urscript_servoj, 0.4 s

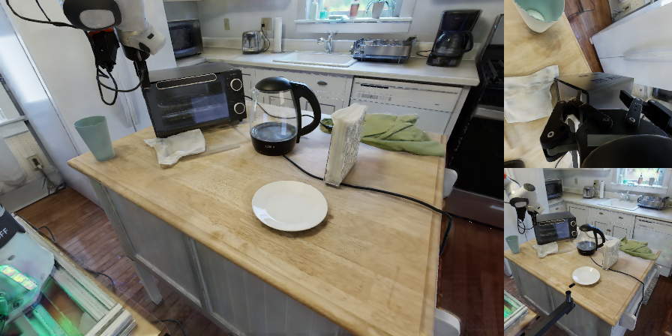R joints 32 -1 -15 -136 51 151 8, 551 207 206, 30 48 -82, 46 68 57, 88. Camera 17 -559 398, 70 46 -55, 52 -85 -4
servoj([0.5534, -0.0197, -0.2641, -2.3663, 0.8964, 2.6440, 0.1450])
rq_move(1)

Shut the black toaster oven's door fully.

servoj([0.5321, -0.1782, -0.2540, -2.5177, 0.7762, 2.6602, 0.2178])
rq_move(115)
